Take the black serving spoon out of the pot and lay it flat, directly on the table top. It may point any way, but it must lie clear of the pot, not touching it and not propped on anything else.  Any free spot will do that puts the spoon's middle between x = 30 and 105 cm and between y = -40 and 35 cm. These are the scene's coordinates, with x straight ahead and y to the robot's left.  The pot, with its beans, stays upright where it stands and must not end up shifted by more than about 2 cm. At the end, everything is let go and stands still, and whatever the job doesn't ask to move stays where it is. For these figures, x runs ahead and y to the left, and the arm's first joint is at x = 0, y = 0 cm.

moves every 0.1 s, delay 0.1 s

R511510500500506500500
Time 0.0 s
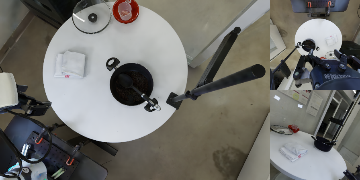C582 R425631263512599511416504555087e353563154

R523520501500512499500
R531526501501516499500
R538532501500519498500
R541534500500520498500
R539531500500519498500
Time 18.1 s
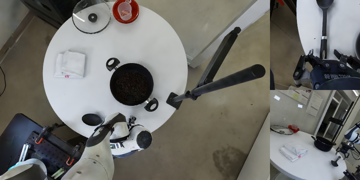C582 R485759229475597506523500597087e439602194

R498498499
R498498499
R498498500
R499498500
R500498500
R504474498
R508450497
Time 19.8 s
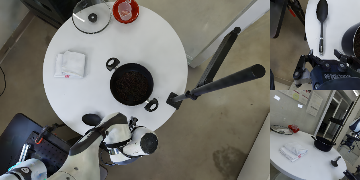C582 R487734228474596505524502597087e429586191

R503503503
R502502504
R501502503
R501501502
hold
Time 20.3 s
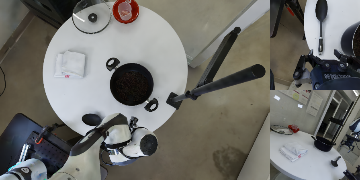C582 R487735229475597506523500597087e429586191

hold
hold
hold
hold
hold
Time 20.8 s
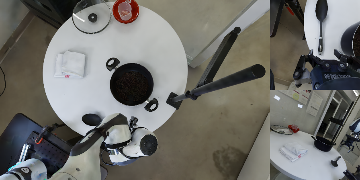C582 R487735228475597506523500597087e429586191

hold
hold
hold
hold
hold
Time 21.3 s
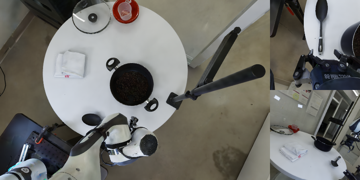C582 R487735228475597506523500597087e429586191

hold
hold
hold
hold
hold
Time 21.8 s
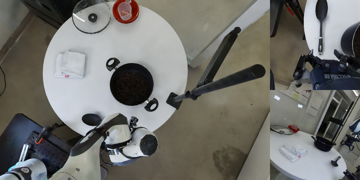C582 R487735228475597506523500597087e429586191

done
